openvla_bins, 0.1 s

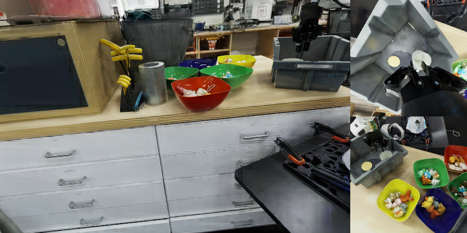R 546 -291 770, 7 88 48, -94 22 -25, 35. Camera 312, -8 -87 -48

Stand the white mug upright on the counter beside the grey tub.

128 128 128 128 128 128 105
